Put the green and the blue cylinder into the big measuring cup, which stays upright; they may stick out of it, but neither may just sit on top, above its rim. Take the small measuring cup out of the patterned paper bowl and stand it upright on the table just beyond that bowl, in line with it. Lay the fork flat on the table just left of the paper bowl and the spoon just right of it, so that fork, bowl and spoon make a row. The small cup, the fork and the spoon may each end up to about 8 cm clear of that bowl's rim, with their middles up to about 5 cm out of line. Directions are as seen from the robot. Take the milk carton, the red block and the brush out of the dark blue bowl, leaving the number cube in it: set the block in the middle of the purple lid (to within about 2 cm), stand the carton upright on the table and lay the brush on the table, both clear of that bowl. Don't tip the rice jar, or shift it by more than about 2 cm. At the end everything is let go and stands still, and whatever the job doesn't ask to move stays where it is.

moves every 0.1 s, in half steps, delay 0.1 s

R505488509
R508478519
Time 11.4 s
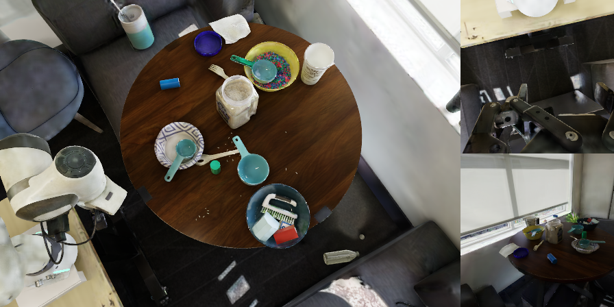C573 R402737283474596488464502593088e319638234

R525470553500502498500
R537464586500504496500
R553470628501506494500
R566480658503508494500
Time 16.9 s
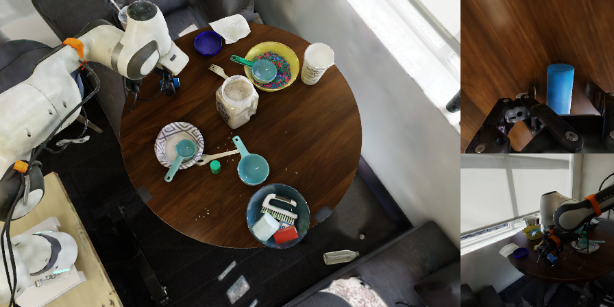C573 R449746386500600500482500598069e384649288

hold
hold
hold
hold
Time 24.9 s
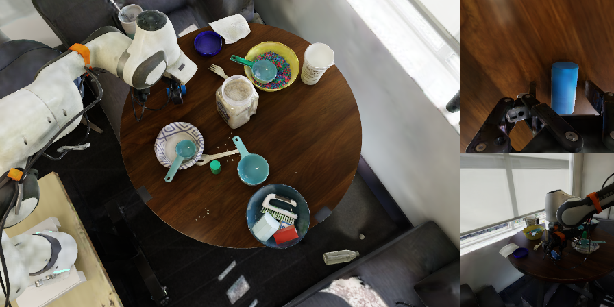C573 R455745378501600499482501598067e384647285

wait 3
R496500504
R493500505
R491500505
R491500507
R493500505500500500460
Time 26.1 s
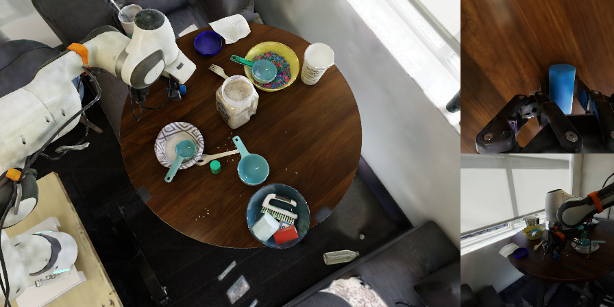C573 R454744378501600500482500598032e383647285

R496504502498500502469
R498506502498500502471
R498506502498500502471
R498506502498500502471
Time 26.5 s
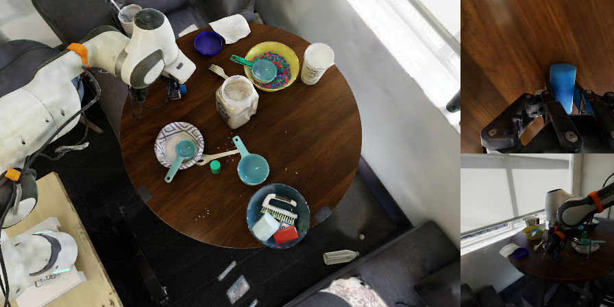C573 R454744378501600500482500598029e383647285

R498506502
R498506502
R498506502
R498506502
R498488502
R498470502
R502432496
R511396493500498500490
R536364468
R556348444502494500490
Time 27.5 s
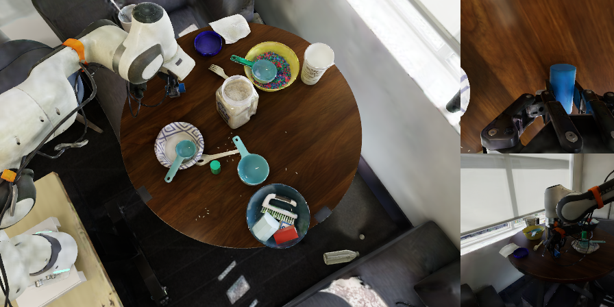C573 R454735377501600498483502598029e382645283

R586370409504490500490
R607400387504488502490
R618438372506486505490
R618462370505486507490
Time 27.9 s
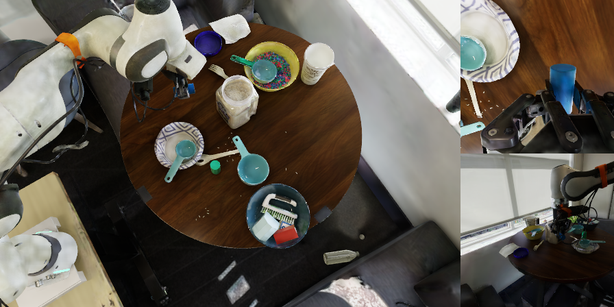C573 R469718361503600497480504598029e382643278

R618472374505484507490
R615472380507484507490
R615468383508482505490
R619470386508482505490
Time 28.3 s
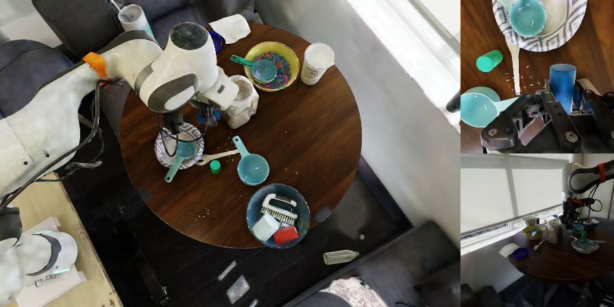C573 R487716338502600496474504597029e386643272

R623476386508484505490
R627482387508484505490
R619512400508486505490
R612540413510486505490
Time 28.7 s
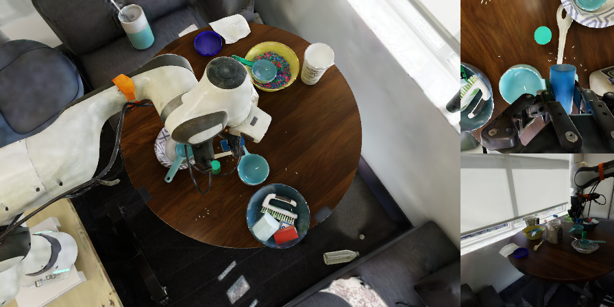C573 R503714317502600496469504595029e392646269

R582568448508488503490
R561584474508490503490
R540576502508490499490
R527562515508492499490
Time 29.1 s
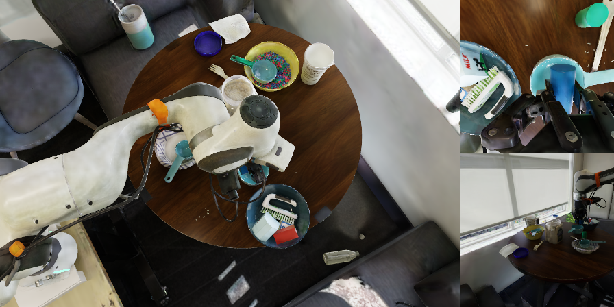C573 R512726308499600496466503594029e399651268

R516542516508494499490
R511528513508494497490
R509518511508496497490
R507514511508496497490
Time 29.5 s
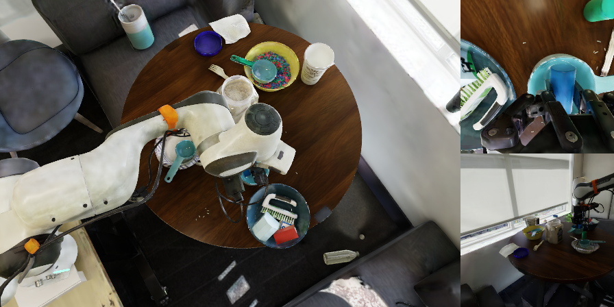C573 R513733309499600497465503594029e401653268

R507508511508496497490
R507502509508496497490
R509496509508496497490
R507494509508496499490
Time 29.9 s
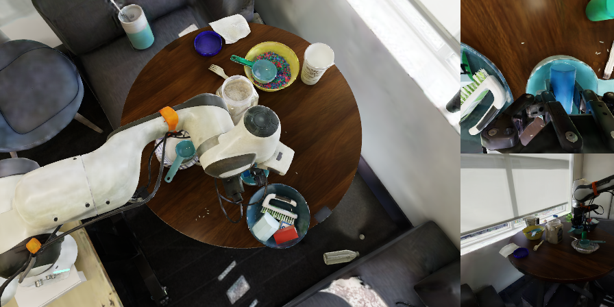C573 R513735309500600497465503594029e401653268

R507492509508496499490
R507492509508496499490
R510492505506496499490
R508494501
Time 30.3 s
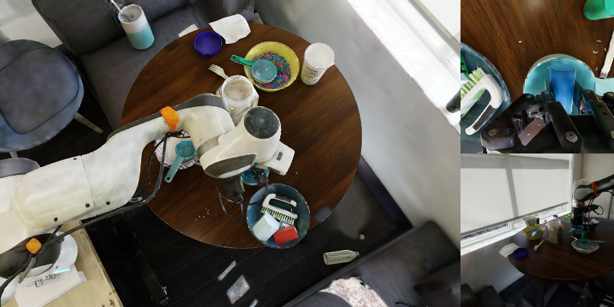C573 R514735310500600499464501593029e401653268

R504494500
R502494502
R502496502
hold
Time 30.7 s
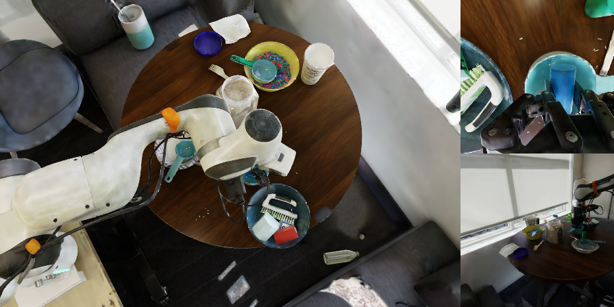C573 R514734310500600500463500593029e401653268

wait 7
R496508496
R493518493
R493526493
R492532495
R496532498
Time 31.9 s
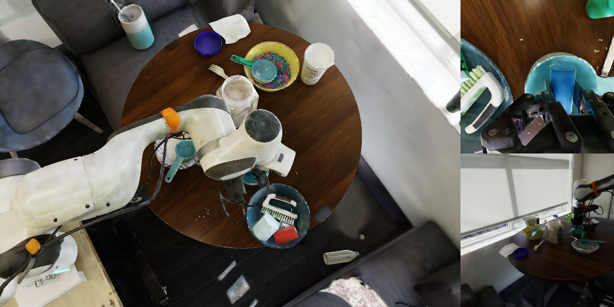C573 R513735310499600500463500593029e401653268

R500530500
R502528500
R502526500
R502520500
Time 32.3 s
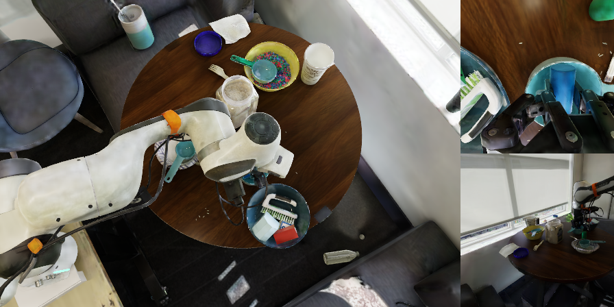C573 R513739309499600500463500593029e401653268

R502516500
R502512502500500496514
R502510502500500496511
R502510500500502496511
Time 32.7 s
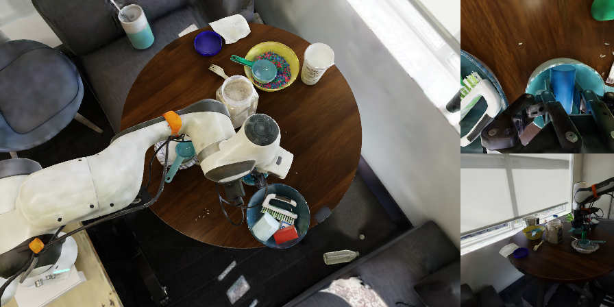C573 R513739310499600500463500593037e402653268

R500508500
R498508498
R498504500
hold
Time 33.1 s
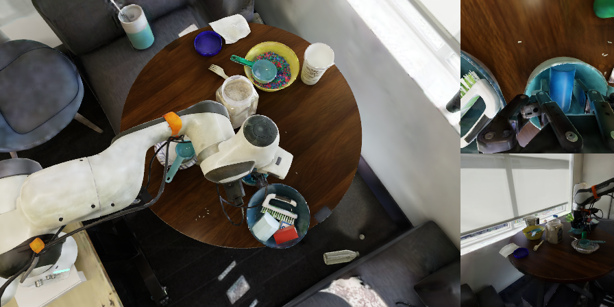C573 R514741310500600500463500593040e401653268

R496496498
R496494498
R496496498
R498496498
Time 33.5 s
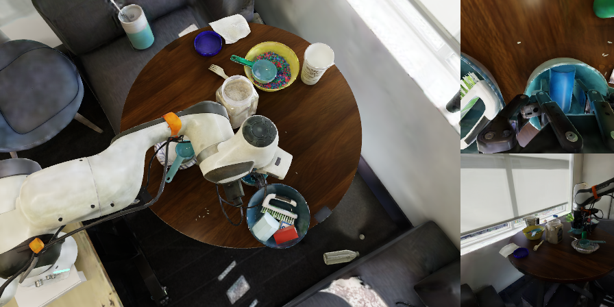C573 R513741310501600500464500593040e401653268

R498484500
R500470500
R492440499
R484414498
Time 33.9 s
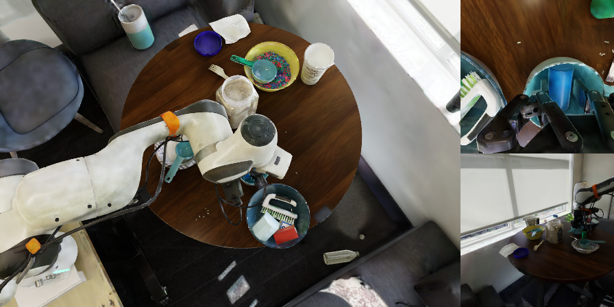C573 R513738310502600501464500593040e400651268

R462410502504520515505
R443414504509540527505
R435438509512558539510
R441456510513568548507
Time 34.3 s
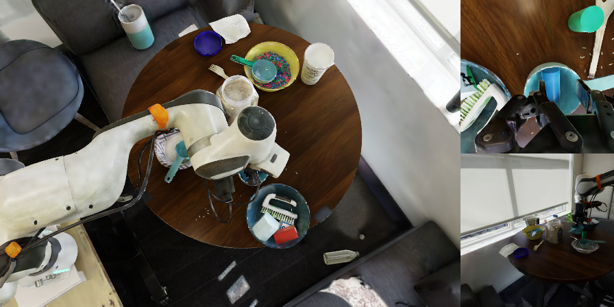C573 R505725310493600503480495598047e397649267

R448472513511572551511
R456482513508572553506
R464488514505566551509
R468492515503560549505
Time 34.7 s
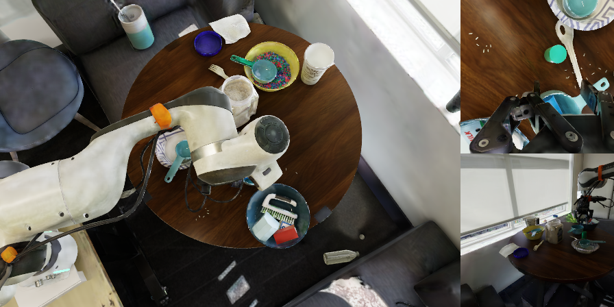C573 R495720310473595513519492598059e399650266

R472492515502550542507
R476492514500540538500
R481490512501528528500
R487492511502520522500
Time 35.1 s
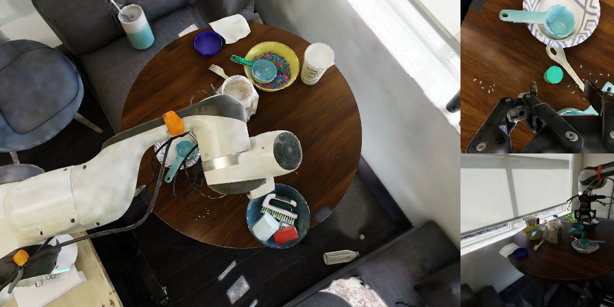C573 R489719311459589520543499590066e402653265

R495494510502512514500
R501494508503506510500
R505496507503502508500
R506496505503502506500
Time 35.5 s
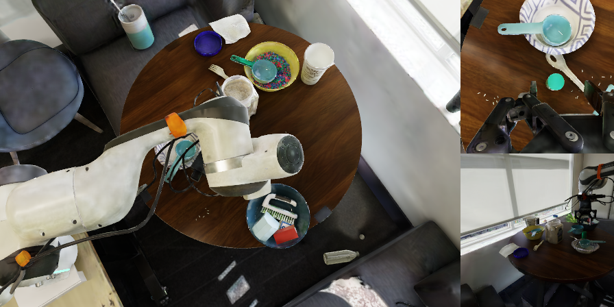C573 R488719312458588521546501589066e403653265

R508498505505500507500
R508498505505500507500
R510498505504500504500
R512496503
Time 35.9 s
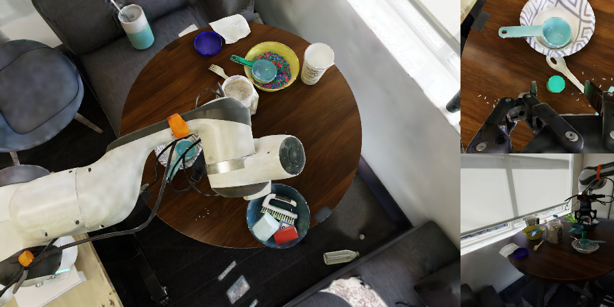C573 R487720312455587522546502589066e404655265

R510492505
R506490505
R502490504
R498494502
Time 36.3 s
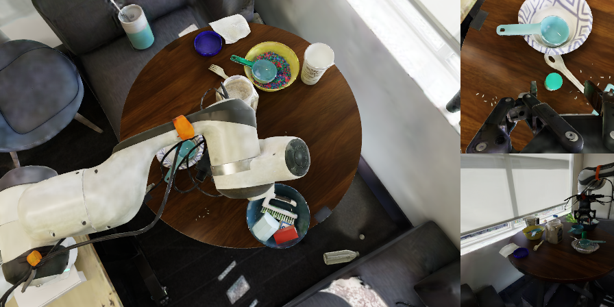C573 R489719312455586523546501589066e406656265

hold
R496502502
R496502500
R496502498
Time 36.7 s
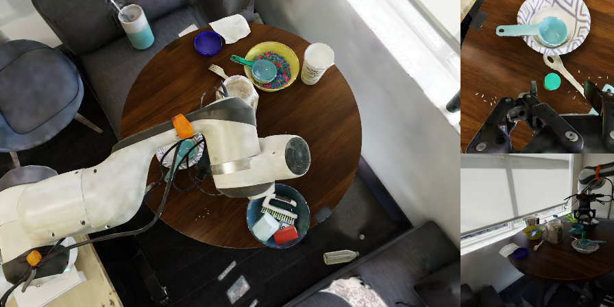C573 R489718313455586523546501589066e406657265

R496502498
R496502498
R496502498
R496502498
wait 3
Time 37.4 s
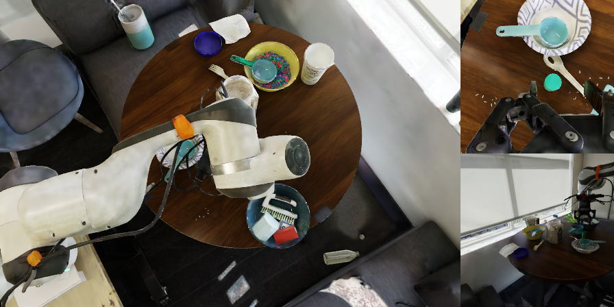C573 R489719313455586523546501589066e406656265

hold
hold
hold
hold
hold
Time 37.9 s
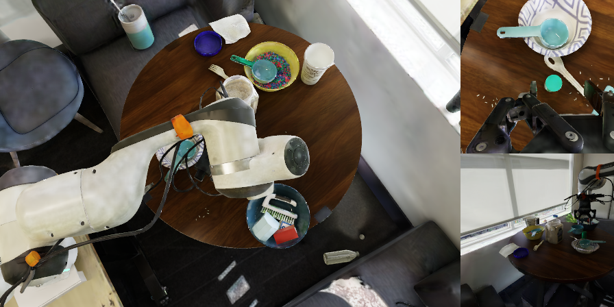C573 R488718312455586523546501589066e406656265

R504502500
R504502500
R502502500
R500518500
R496534502
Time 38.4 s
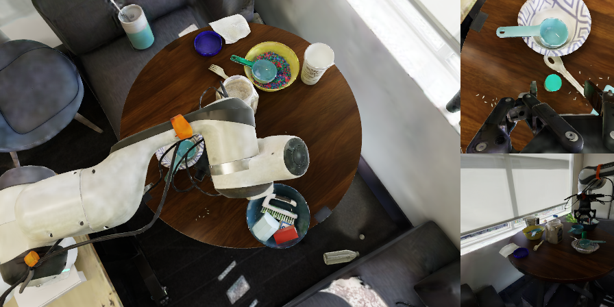C573 R489719313455586523547501588066e405656265

R490558503
R483576504
R482574502
R480566502
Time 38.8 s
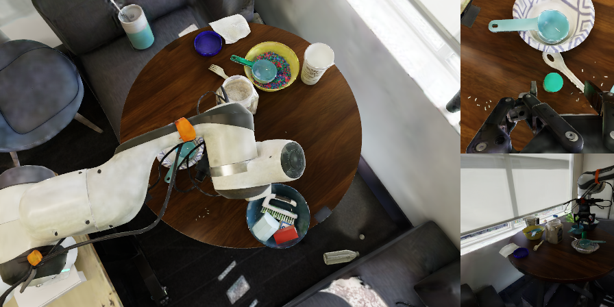C573 R488729314455586524548501588066e405655265

R482548500
R486532499
R488522499
R490516497
